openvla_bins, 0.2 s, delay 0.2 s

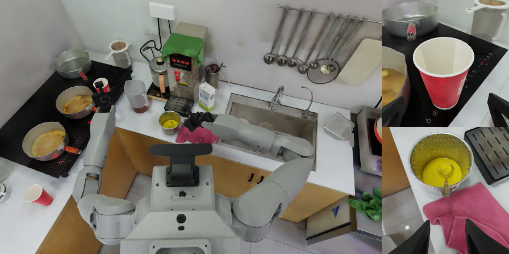R -20 -25 1319, -49 4 87, 68 -61 41, 37. L -525 -210 1400, -37 -53 77, 92 -33 21, 90. Camera 1492, -1 -55 -83

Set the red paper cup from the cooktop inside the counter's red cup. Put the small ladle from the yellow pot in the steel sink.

122 124 137 130 127 129 106 124 121 137 129 128 129 255
